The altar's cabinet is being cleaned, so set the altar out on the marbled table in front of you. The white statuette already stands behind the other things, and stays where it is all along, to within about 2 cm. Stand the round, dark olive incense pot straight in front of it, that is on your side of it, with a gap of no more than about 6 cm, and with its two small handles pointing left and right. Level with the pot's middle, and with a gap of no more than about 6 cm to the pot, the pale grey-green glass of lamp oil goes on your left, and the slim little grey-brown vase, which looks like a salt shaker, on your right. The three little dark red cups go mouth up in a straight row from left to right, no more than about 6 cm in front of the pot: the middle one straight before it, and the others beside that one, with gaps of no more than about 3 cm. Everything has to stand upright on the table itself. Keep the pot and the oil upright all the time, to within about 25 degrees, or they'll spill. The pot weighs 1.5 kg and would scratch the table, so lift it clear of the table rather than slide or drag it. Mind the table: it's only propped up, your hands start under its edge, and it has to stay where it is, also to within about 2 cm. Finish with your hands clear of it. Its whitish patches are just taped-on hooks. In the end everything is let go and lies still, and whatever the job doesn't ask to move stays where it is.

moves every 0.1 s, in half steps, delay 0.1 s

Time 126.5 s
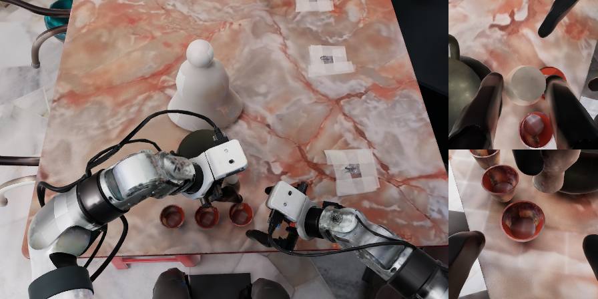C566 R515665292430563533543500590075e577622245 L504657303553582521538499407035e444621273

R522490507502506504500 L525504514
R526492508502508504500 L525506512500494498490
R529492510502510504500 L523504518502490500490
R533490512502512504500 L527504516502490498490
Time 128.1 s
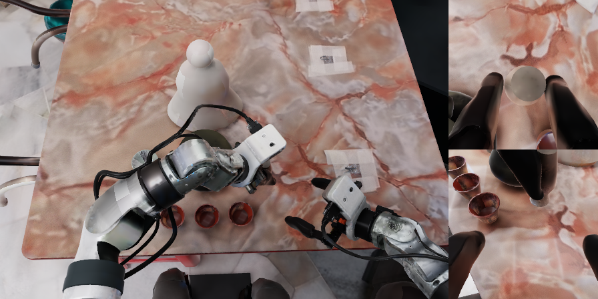C566 R535658296432552551561502579075e580612236 L519664313546583532559499419035e462622277

R535490510504510504500 L517498513502488498490
R537490510504510502500 L515498513502486498490
R540490509504512502500 L513500515502484498490
R542488509506512502500 L515500513500484496490
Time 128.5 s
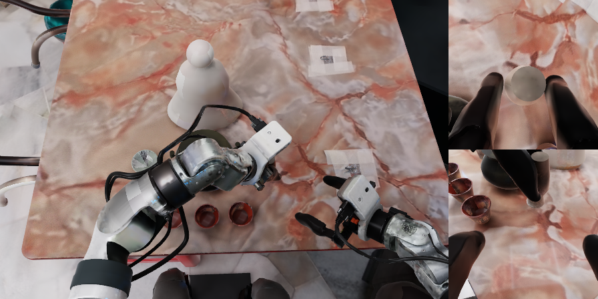C566 R539656297433549556565502576075e580610234 L521664315542583537566500425035e466623277

R540488509506512502500 L515502513500484498490
R539488511506510502500e501500488 L511504513500482498490
R536490508504510502500e501502488 L507504512500480498490
R536490508504510502500 L507502512500482498490
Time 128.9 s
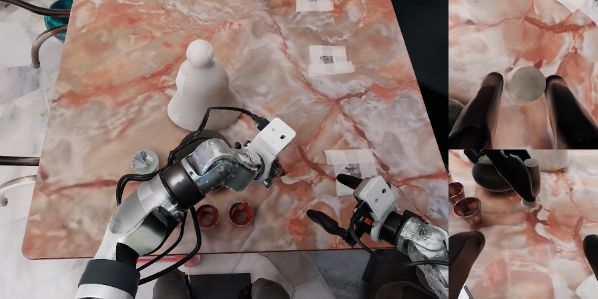C566 R545654298434545561568501573075e580609233 L522666318538583541574500433035e469624276

R532492506502510500500 L507504509500484498490
R526494506502508500500 L506502506500488498490
R518498503 L503502508502486498490
R514500503 L502508506500484498490
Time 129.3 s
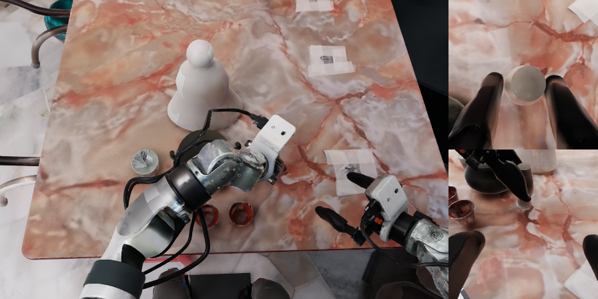C566 R547653299436544563571501571075e580609232 L522667320533583545580500440035e471625276

R512504501 L502510506500482498490
R512504499 L502508504500486498490
R510504499 L502508502500490498490
R510504501 L502508502500494500490
